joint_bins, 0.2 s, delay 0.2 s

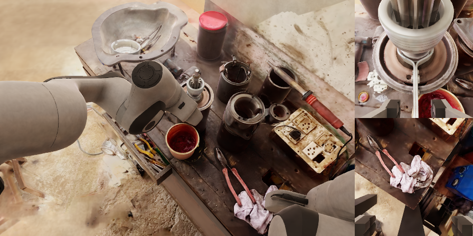R joints 0 -39 1 -160 -1 121 44, 324 -304 301, -1 -2 -100, 4 -100 2, 78. L joints -6 12 -16 -129 6 162 45, 567 77 227, 33 -15 -93, -43 -90 -1, 32. Camera 177 -44 912, 44 14 -88, 30 -95 0

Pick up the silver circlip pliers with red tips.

128 128 128 128 128 128 128 255 132 114 124 123 119 120 135 232
